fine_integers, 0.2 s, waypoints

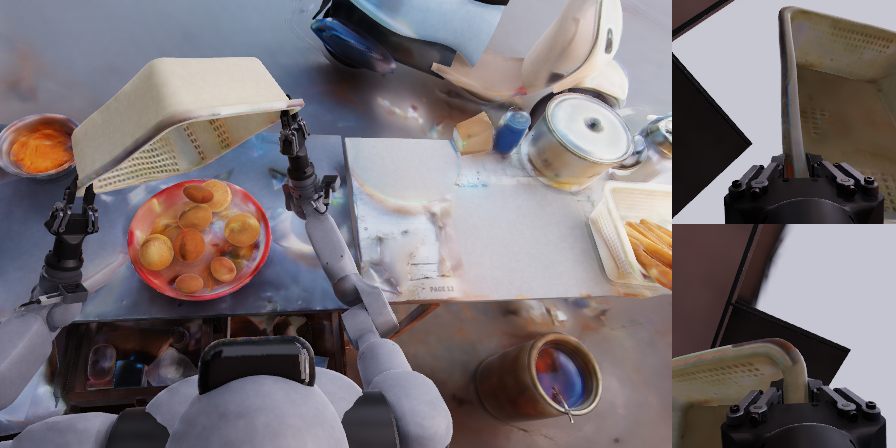R 664 -63 428, 32 23 92, 88 -44 -19, 24. L 506 334 353, 60 -33 73, 33 -73 -60, 24. Camera -6 0 1096, 47 -18 -86, -10 -98 16
66352,-6308,42814,-4811,-318,-19702,2399,50564,33413,35287,-7086,7095,-24127,2433

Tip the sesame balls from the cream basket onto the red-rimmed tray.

67850,-7557,43915,-5080,-231,-19698,0,51899,32172,37243,-7296,7271,-24157,0
